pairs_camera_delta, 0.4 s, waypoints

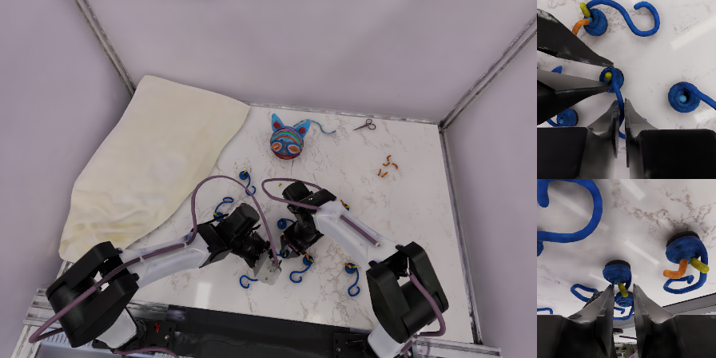R 58 204 821, -11 53 84, 64 69 -35, 19. L 12 209 817, 75 44 50, -51 86 0, 5. Camera 864, 1 -44 -90

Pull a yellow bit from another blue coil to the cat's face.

R: position x=+0 y=-1 z=-3 grip=-19 | L: rotation rx=+0.0 ry=+0.0 rz=+0.1 grip=-5
